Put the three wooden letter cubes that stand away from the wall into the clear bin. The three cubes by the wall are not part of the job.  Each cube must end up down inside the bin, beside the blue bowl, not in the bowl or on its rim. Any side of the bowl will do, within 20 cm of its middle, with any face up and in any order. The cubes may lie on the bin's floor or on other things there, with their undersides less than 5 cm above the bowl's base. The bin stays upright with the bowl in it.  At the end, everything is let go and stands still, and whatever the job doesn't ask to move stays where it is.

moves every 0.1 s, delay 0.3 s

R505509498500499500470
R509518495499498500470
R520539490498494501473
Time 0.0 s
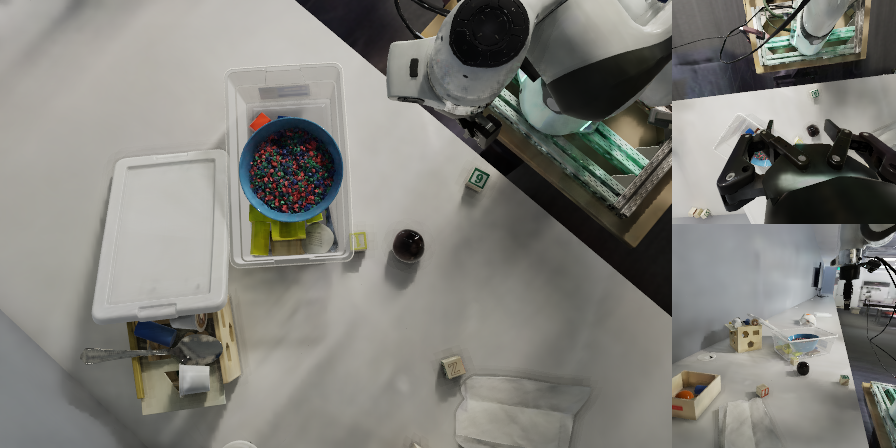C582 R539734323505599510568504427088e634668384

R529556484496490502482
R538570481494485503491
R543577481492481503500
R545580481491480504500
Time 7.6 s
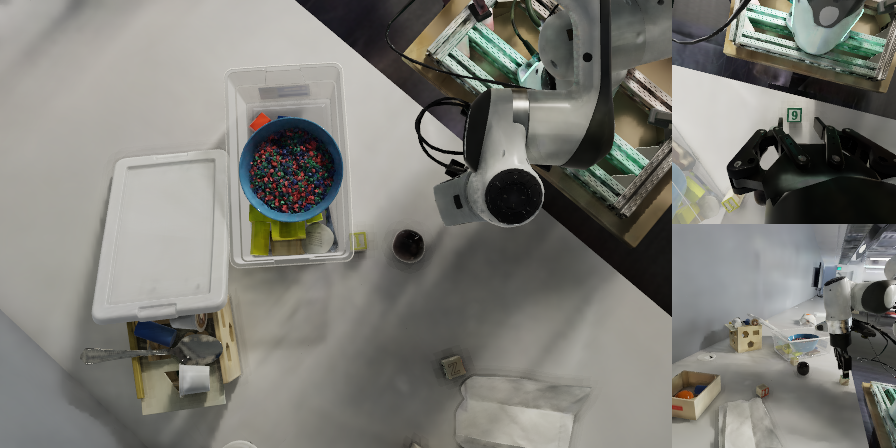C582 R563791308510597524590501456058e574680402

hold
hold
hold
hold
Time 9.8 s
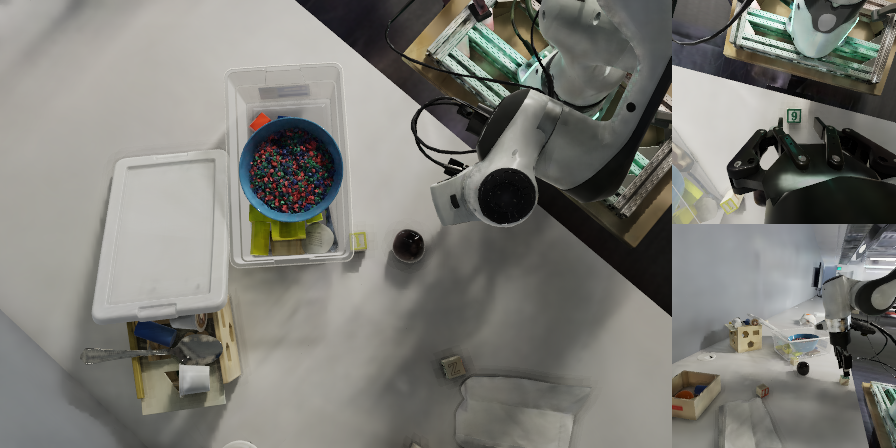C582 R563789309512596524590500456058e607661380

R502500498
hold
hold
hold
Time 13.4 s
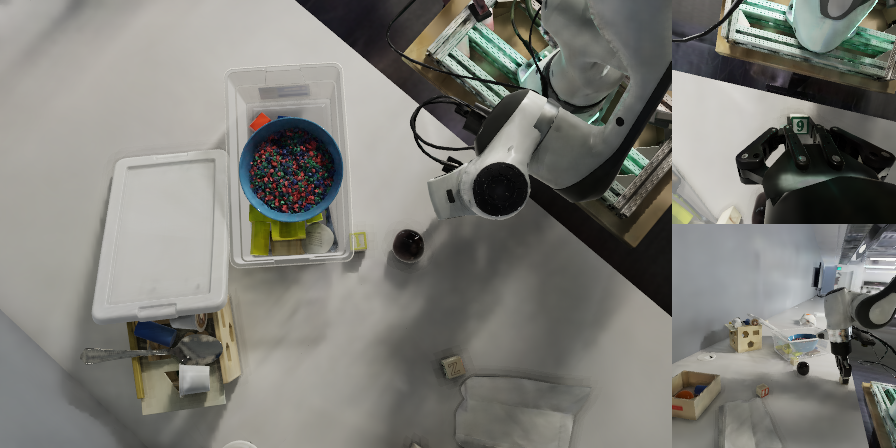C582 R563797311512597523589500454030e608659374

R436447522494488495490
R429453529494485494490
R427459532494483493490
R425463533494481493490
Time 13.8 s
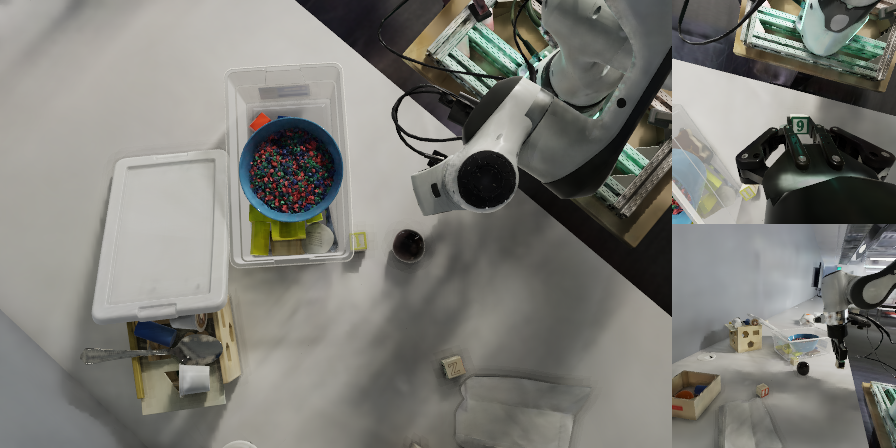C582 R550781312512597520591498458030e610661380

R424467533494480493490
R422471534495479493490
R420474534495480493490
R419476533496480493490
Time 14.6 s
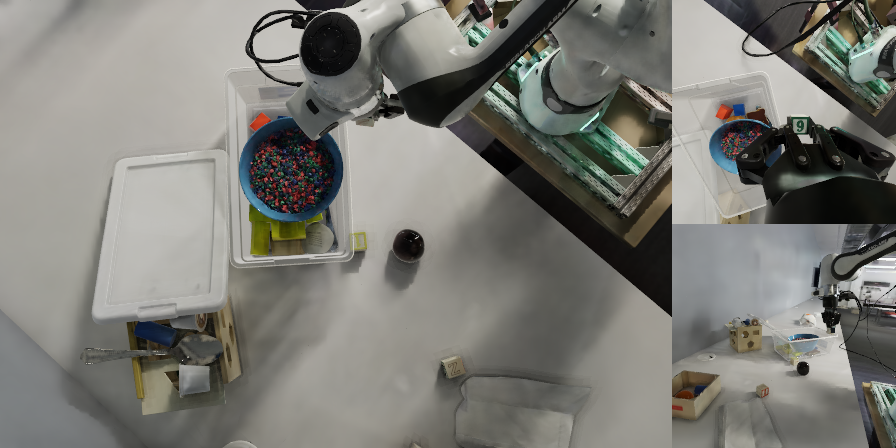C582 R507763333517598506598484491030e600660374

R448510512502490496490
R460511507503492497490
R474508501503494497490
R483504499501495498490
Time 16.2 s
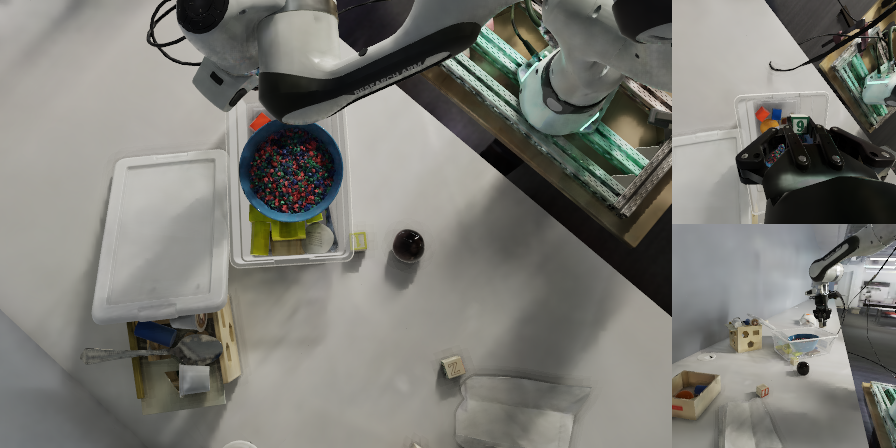C582 R482765342521597507597478506030e581661347

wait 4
R503508500
R504517501
R506531502
R507544503
R508552504
R508555505
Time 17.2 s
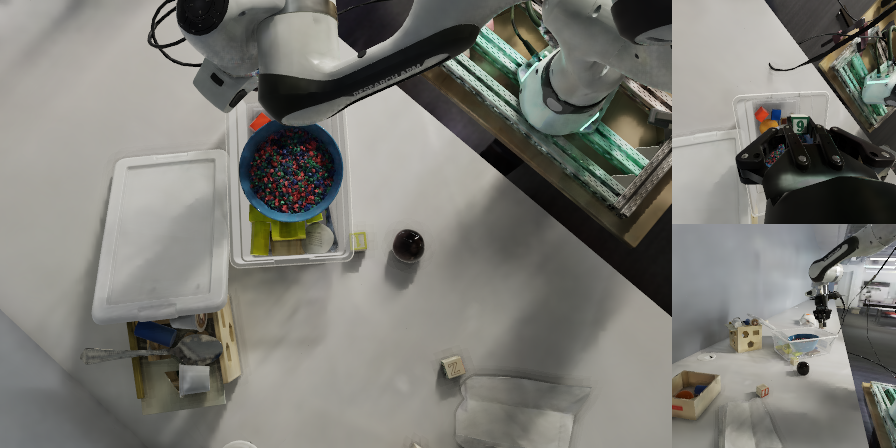C582 R483767342522597506597478505030e581662346

R507551505
R506547505
R505541505
R504536505
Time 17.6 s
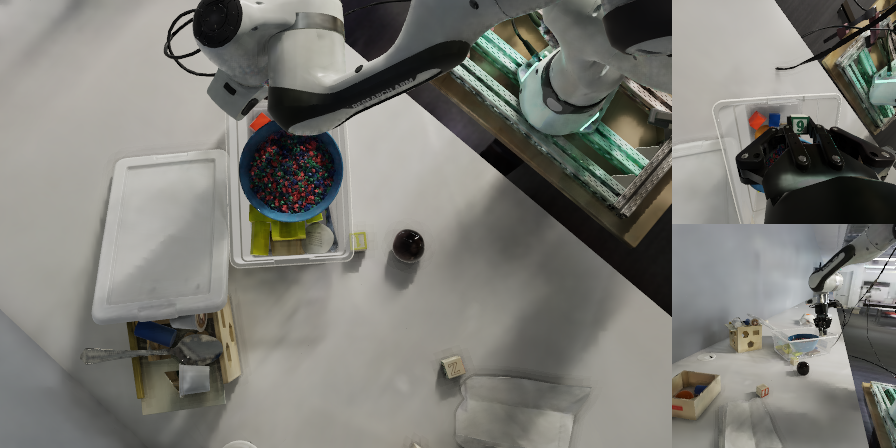C582 R486781342523597506597477505030e579663343

R503530505
R502526505
R502522504
R501519504
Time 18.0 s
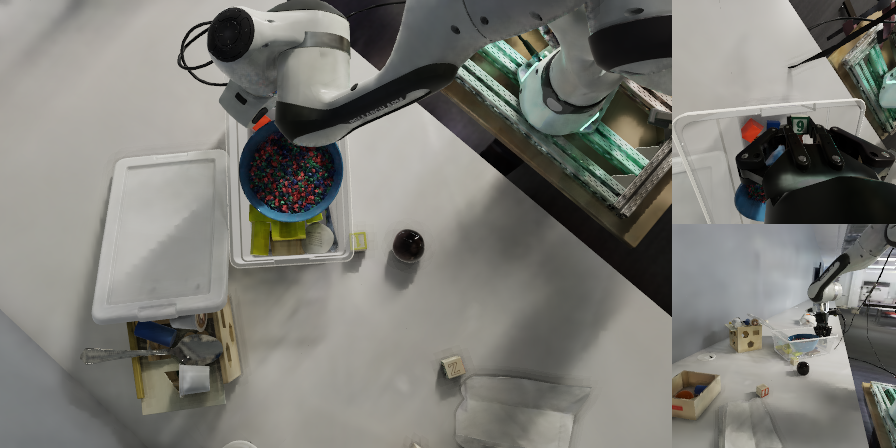C582 R488791343523597506597477505030e576665339

R501515504
R500511503
R499508503
R499507503
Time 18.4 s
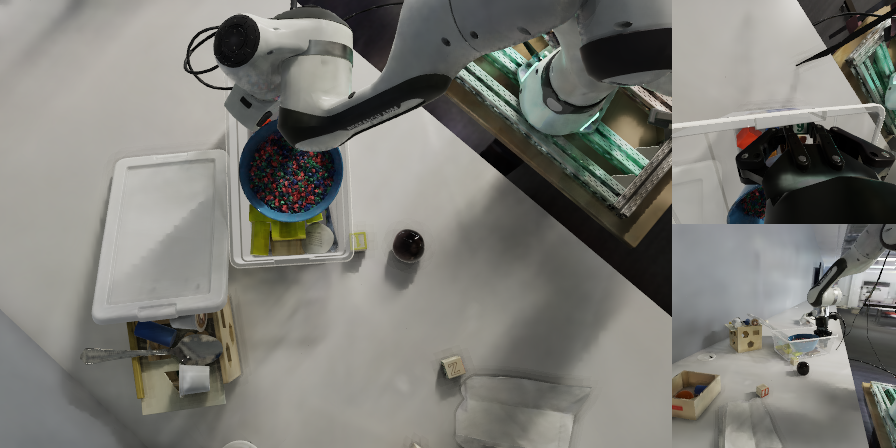C582 R489795343523597506597477505030e575666338

R499506503
R500506503
R500504502
R500502500
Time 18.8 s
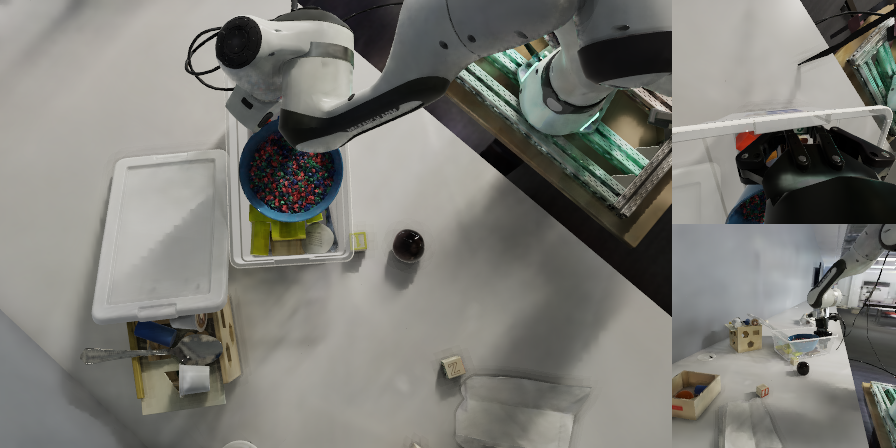C582 R489796344522597507597478505030e574666337

R500501500500499500517
R500501500500499500517
R500501500500500500517
R500500500500500500510
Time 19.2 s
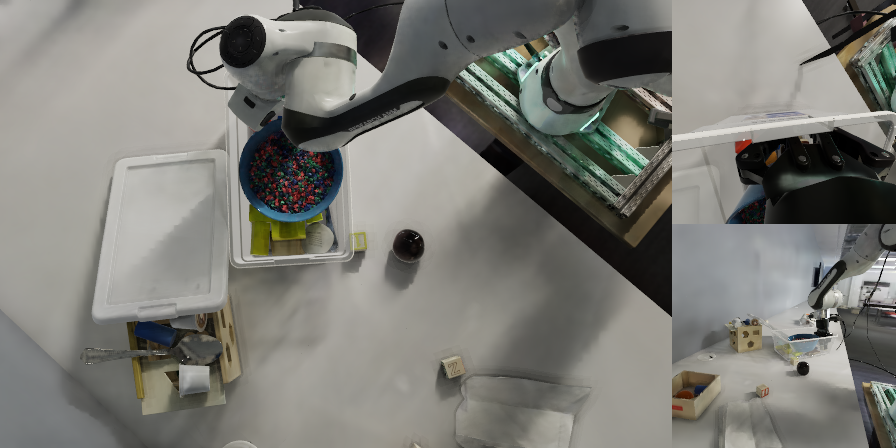C582 R489797344521597507597478506030e574666337

hold
hold
hold
R500491500
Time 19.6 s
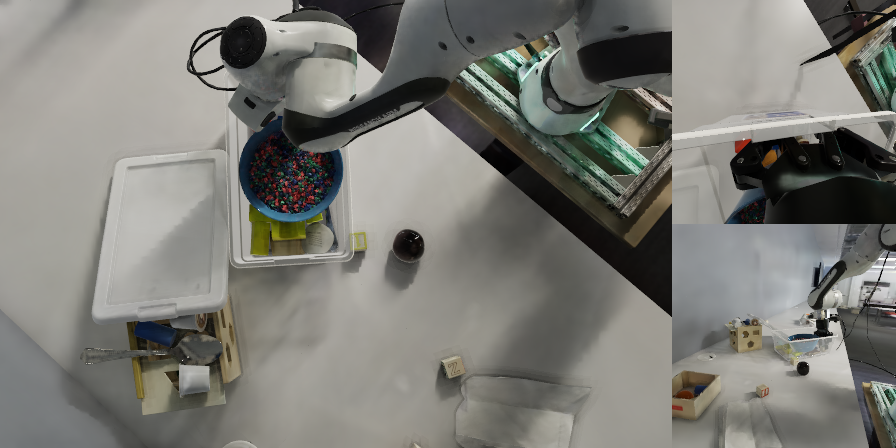C582 R489798344521598507597478506047e574666338

R500483499
R500462498
R501443497
R506422492500502499500
R510410487499504500500
R522413472498514503512
R532421461497524506512
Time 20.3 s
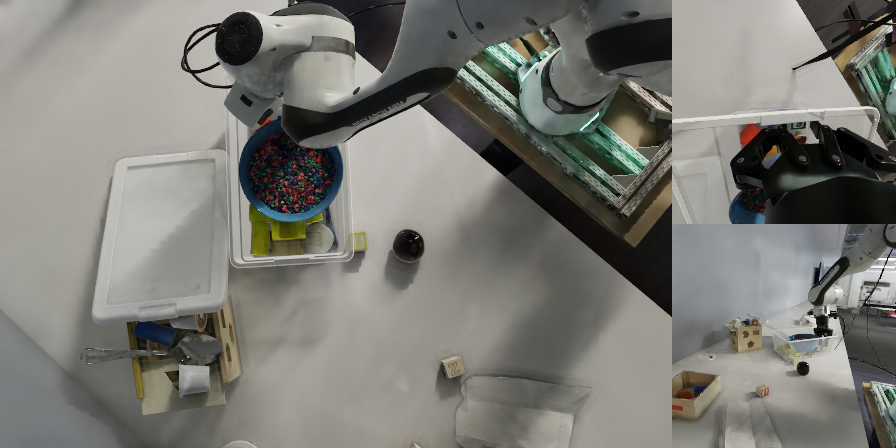C582 R487788343521598508597479508046e579663343

R544441449496533509510
R552459442495539510500
R555475443495542511500
R553485447495544513500
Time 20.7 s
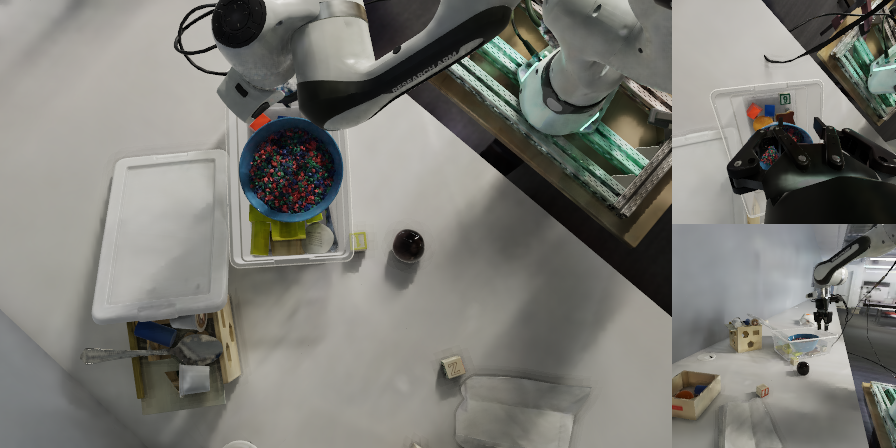C582 R491764333516599502598484491058e590659359

R549490451495545513500
R546493454495545514500
R543498454495545514500
R540502454495545514500
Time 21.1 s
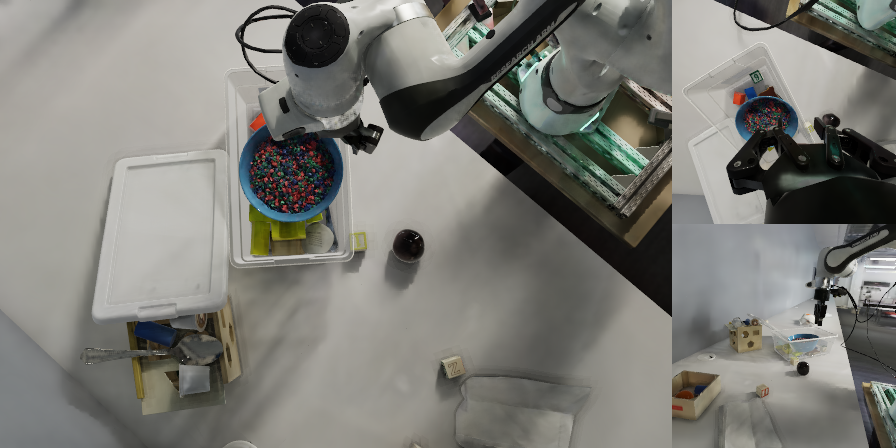C582 R505757313503600492587493451058e604659373

R533517457495544513500
R525531459496543513500
R510551468496541512500
R498566475497539511500
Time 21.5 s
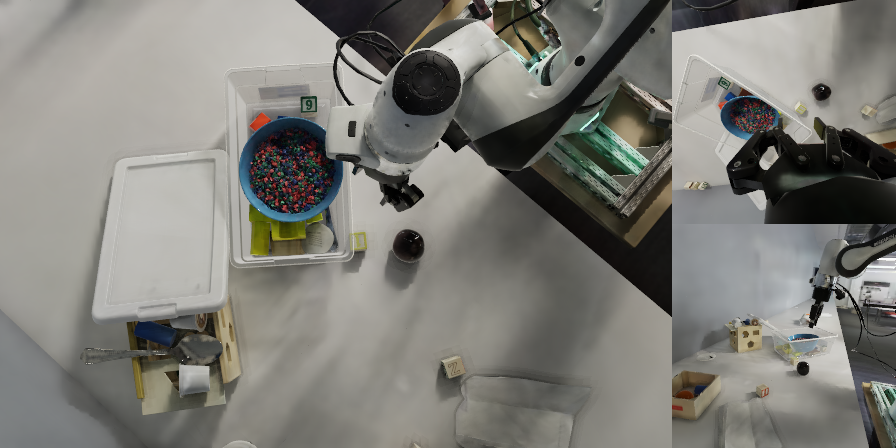C582 R517756295485598488558499419058e614660376

R488571485498531507500
R482570490499523504500
R482555494500514502500
R484541496500508500500
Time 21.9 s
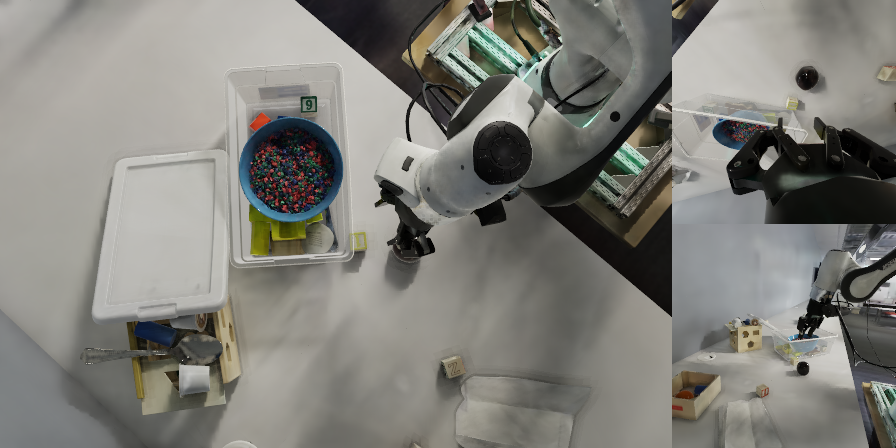C582 R519771286468594492524500403058e614659366

R488522497500505500500
R491509497501503501500
R494501497501503501500
R496499498
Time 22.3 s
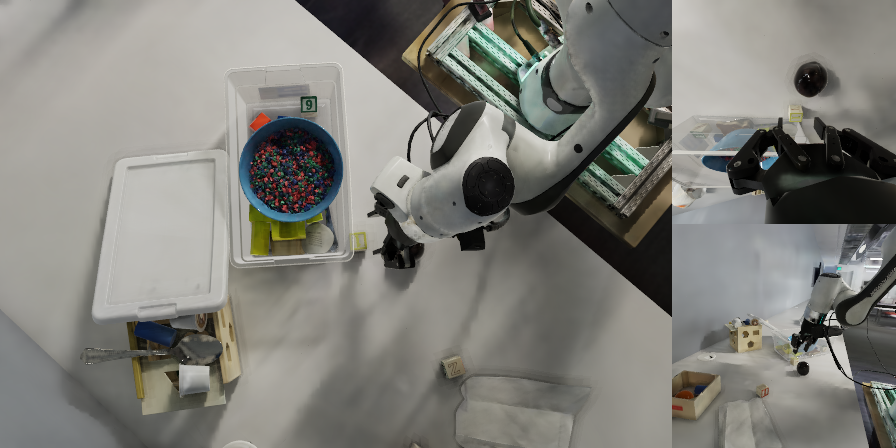C582 R516786285467594494514499401058e605657354

R497499499
R497500500
R498500500
hold
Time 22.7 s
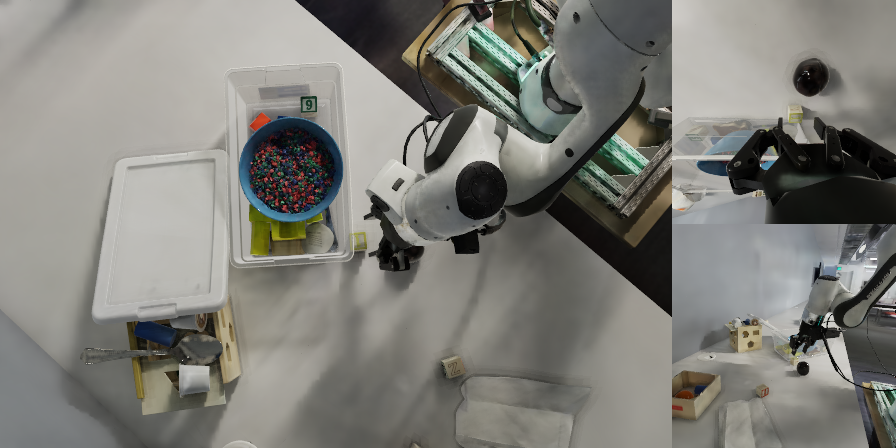C582 R515786284467594494513499401058e603657352

hold
hold
hold
hold
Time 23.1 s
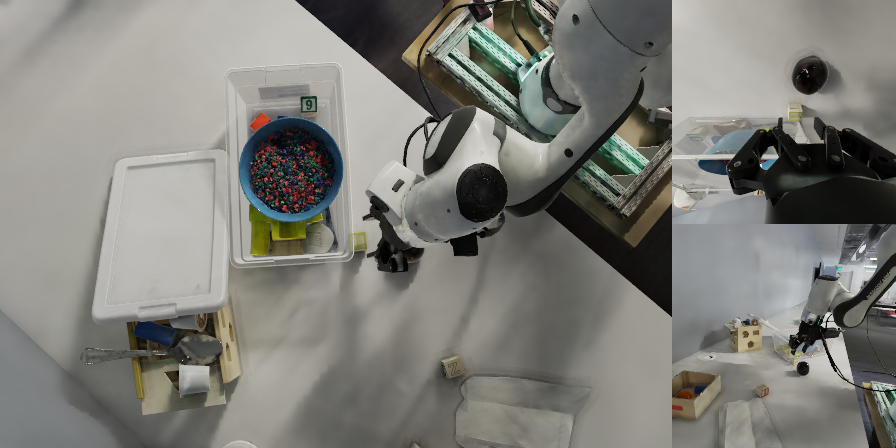C582 R514786284466594495512499401058e603657352

hold
hold
R498507500
R495514499500498500500
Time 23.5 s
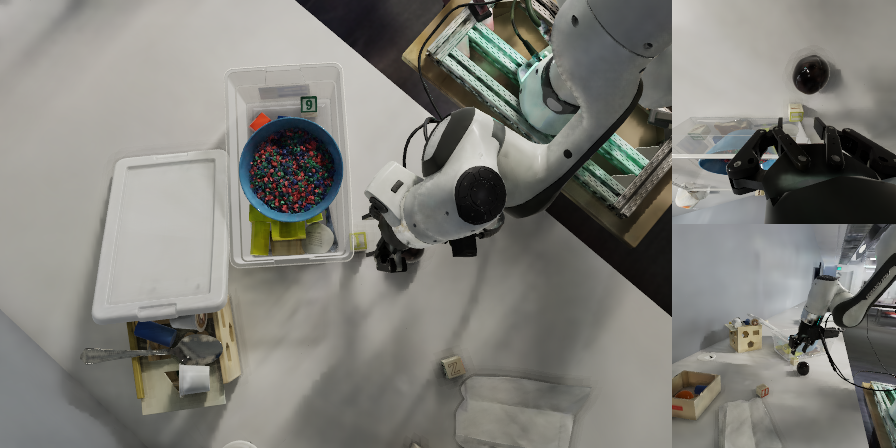C582 R514786284466594496511500401058e602657352

R492522498
R488527497
R487528496
R488527495
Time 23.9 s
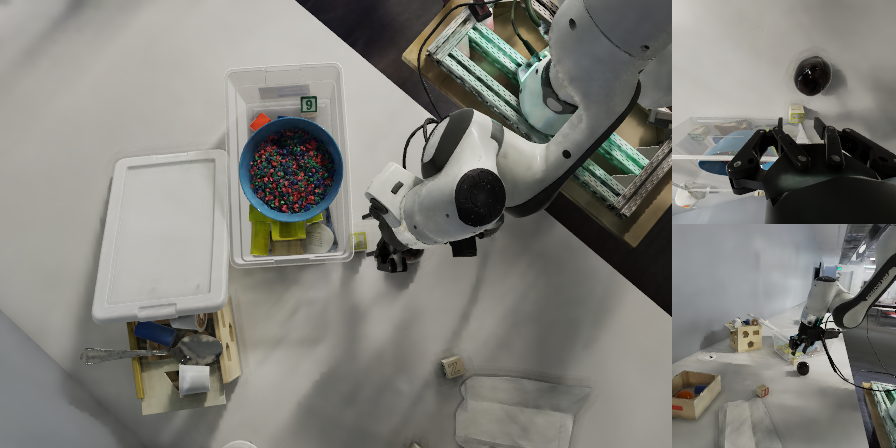C582 R514788284466594497512501401058e601657351

R490522494
R492518494
R494511494
R496506495
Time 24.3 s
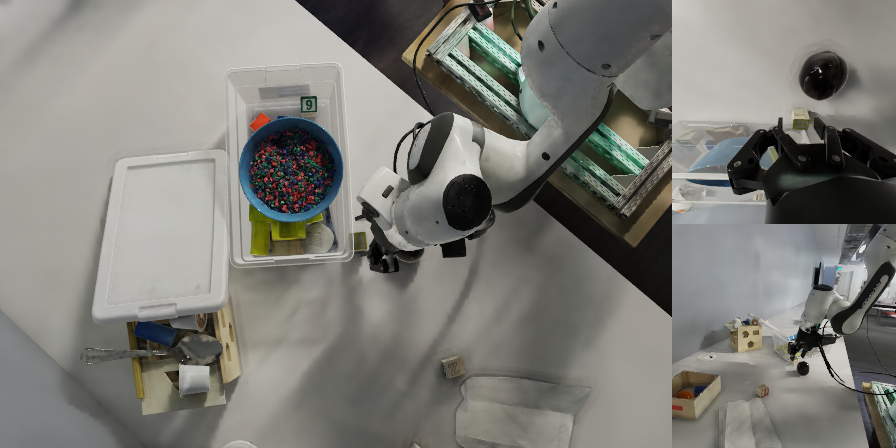C582 R511796285466594498513502401058e593659346

R497503496
R498501497
R499501497
R499501497
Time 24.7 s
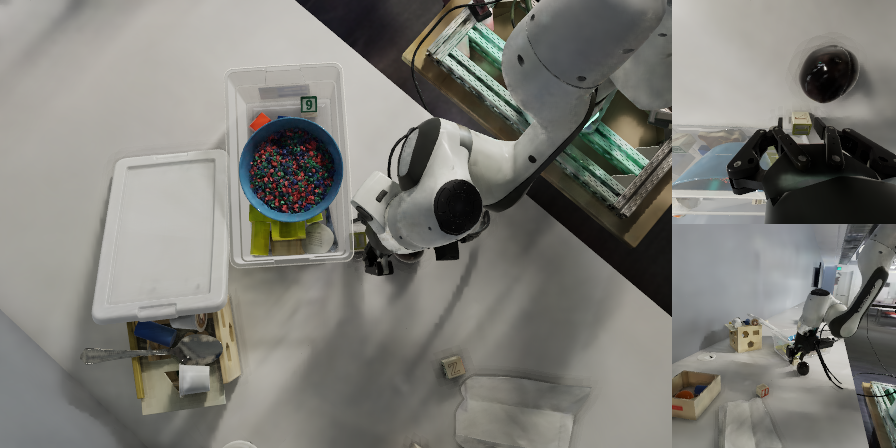C582 R510799284467594498513502401058e589660344

R500501498498499500460
R500501499499499500460
R501501500500499500460
R501500501500499500460
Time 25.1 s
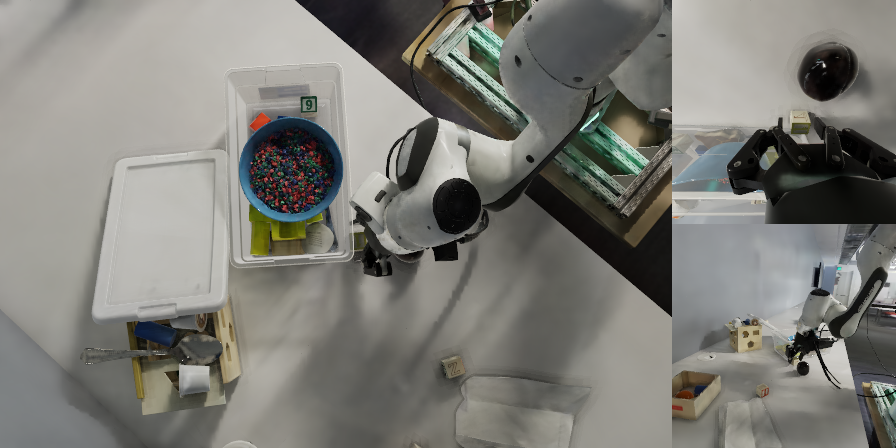C582 R509799283466594496513501401056e589660343

R501500501500499500463
R501500501500500500469
R501500501500500500470
R501500501500500500470
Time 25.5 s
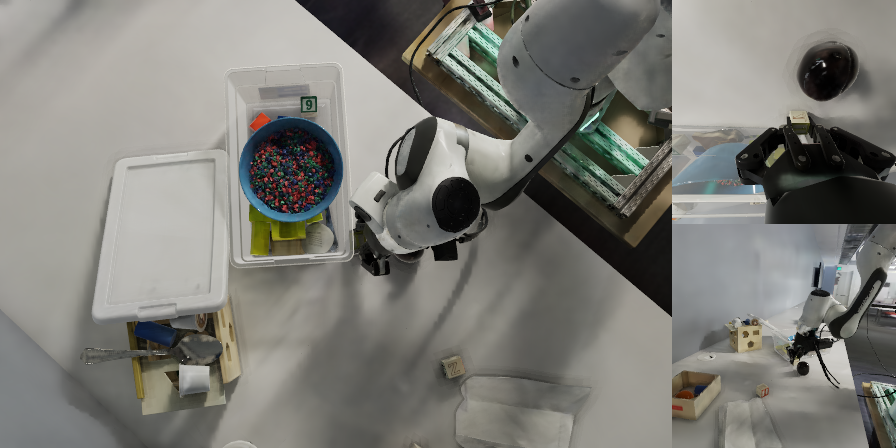C582 R509800283466594496513500401031e588660343

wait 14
R504490501
R508481502
R515458502501495500490
R521437502501490500490
R525419507502481500490
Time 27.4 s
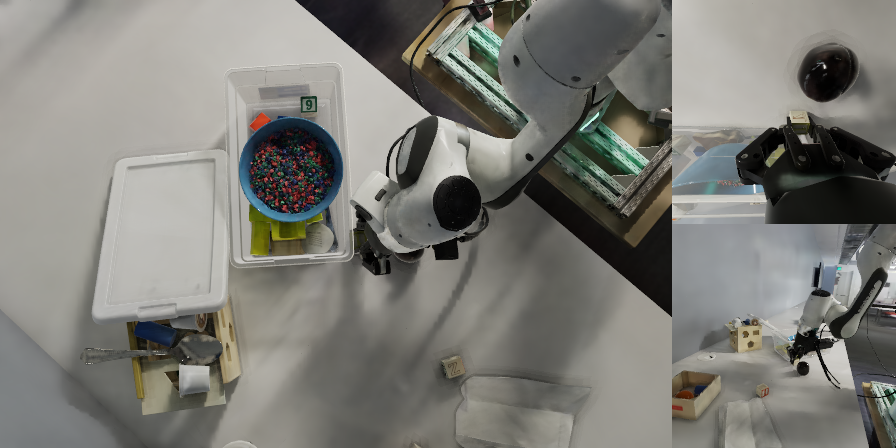C582 R510799284466594495513500401031e592659345

R527408514502473500490
R517415529502466499490
R506425541501462498490
R489448552501457497490
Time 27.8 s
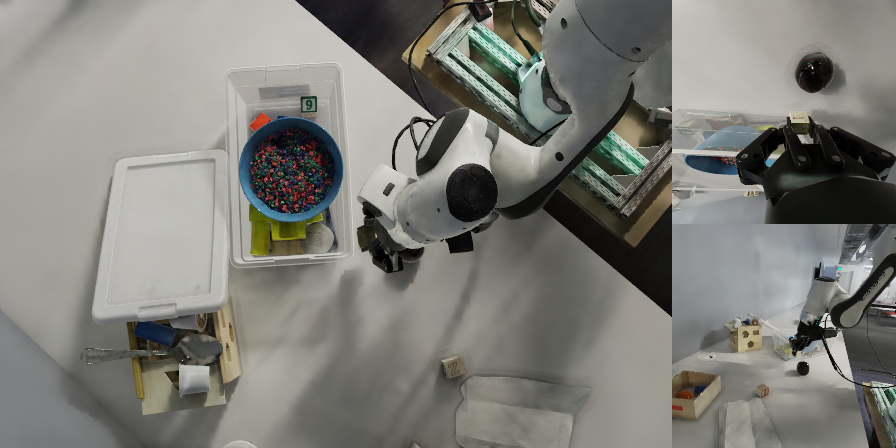C582 R514781284467594493526502404031e604658356

R476467556500454496490
R466482556501452495490
R459488554501451495490
R452488554502450496490
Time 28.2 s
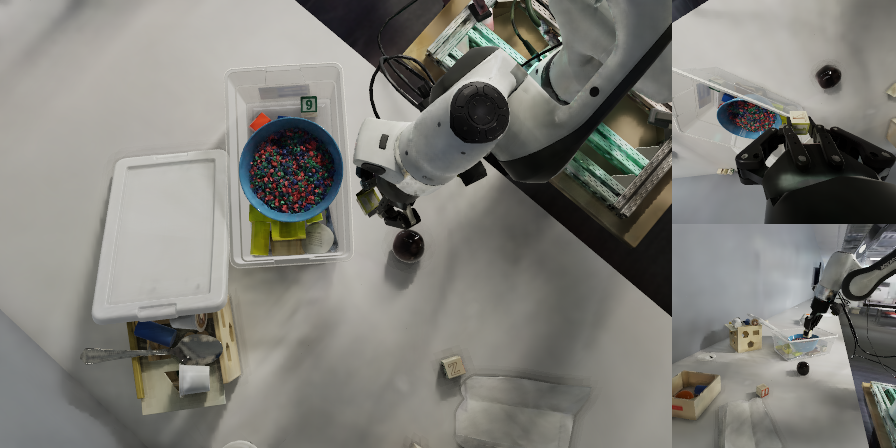C582 R511762300472595484561505421031e616661377

R446487554502450496490
R442491556502453497490
R438494558502456497490
R441502553503464498490
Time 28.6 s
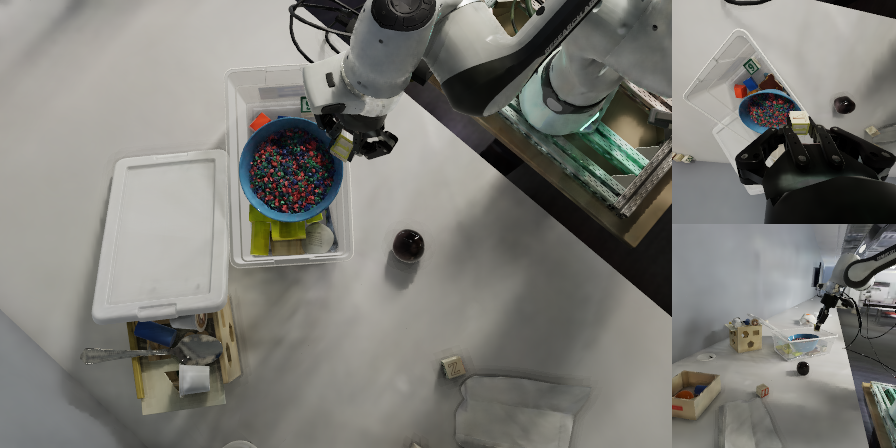C582 R500761320486596475591503458031e610664387

R445506547503471499490
R456506532504480500490
R465504521504487501490
R476498509503492501490
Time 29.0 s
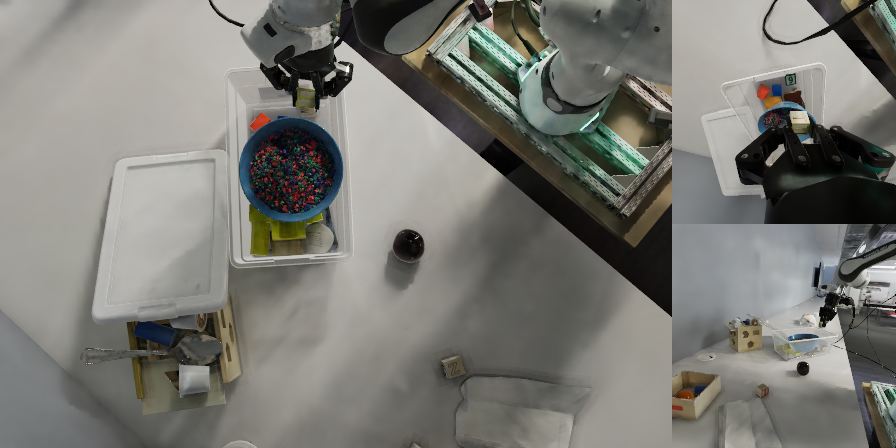C582 R485764338499596471600500495031e597665388

R483493503502494501490
R487490500501496501490
R489488499501497501490
R489488499
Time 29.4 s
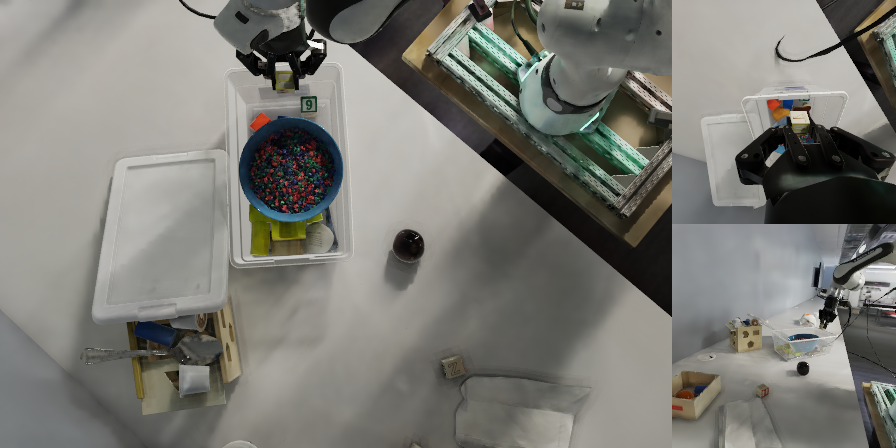C582 R480768343501596474600500504031e590664384

R490488499
R491490499
R494494500
R497497500
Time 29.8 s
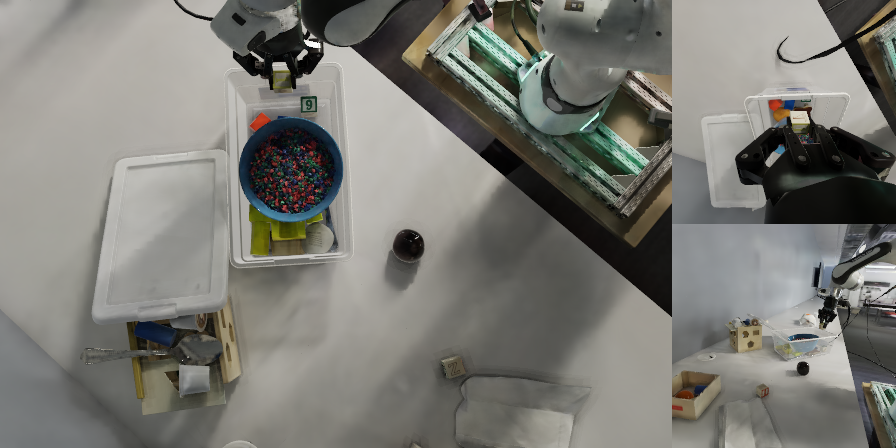C582 R478766343501597474600500505031e589663382

hold
hold
hold
hold
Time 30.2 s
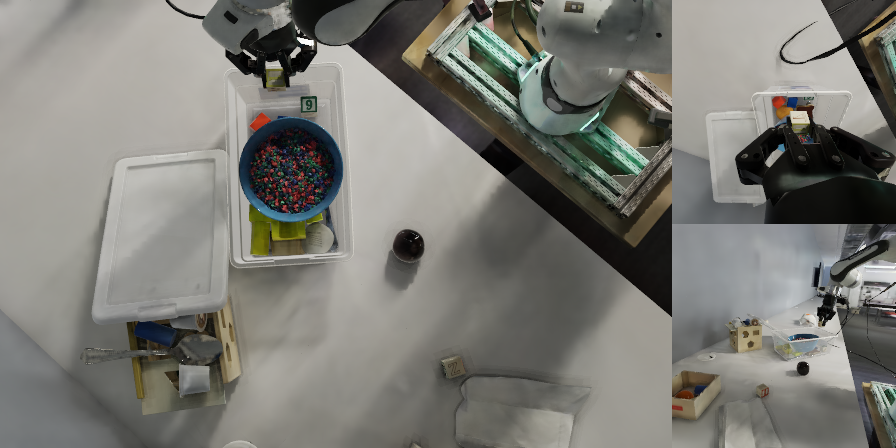C582 R476764343501597475600501506031e588663380

hold
hold
hold
hold
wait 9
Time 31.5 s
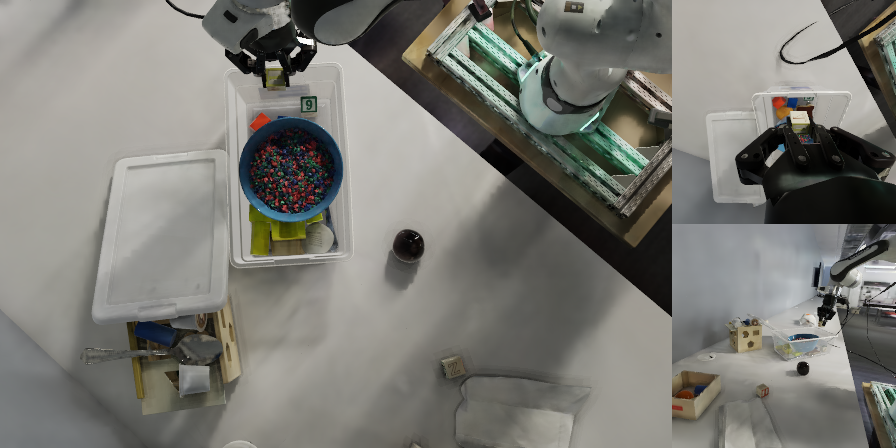C582 R476764343501597475600500506031e588663380

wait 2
R500511497
R501521494
R500535490
R499546488
R497549488
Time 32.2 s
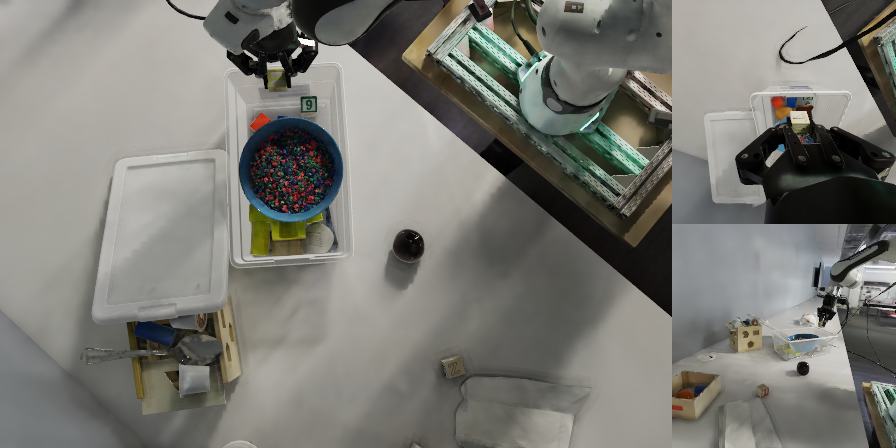C582 R477766342502597474600500507031e587663380

R496548490
R495542492
R494536495
R493529497
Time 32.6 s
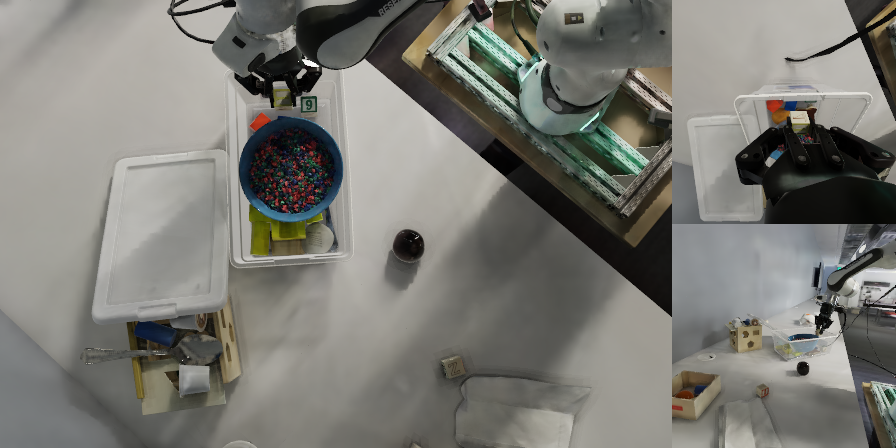C582 R479780338503596473600498507031e582665379

R492524498
R492519498
R492515498
R491510499
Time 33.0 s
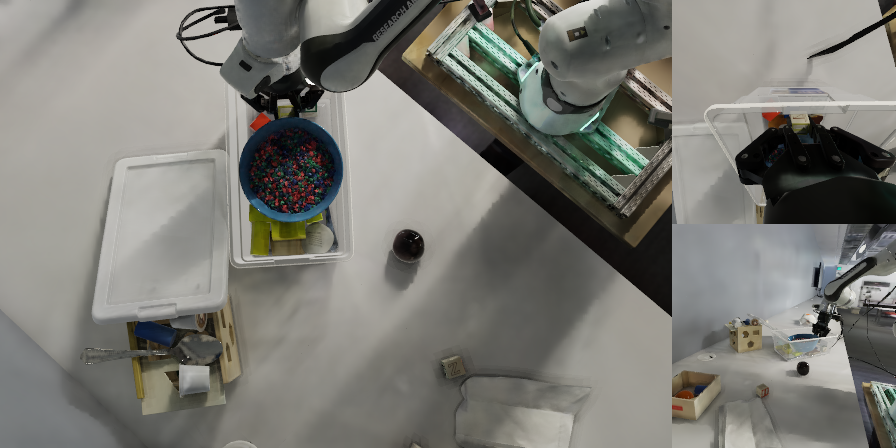C582 R480791335504596474600498508031e576667379

R491505501501502502490
R491502502501502502490
R490500503501502502490
R491500503501502502490
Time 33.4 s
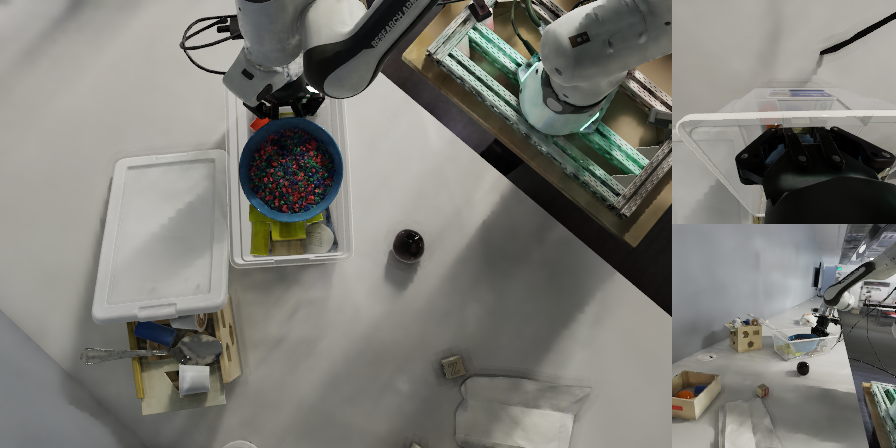C582 R480795334504596473600498508031e574668381

R491501503501502502490
R492501503501502502490
R494501502
R497501502501501501516
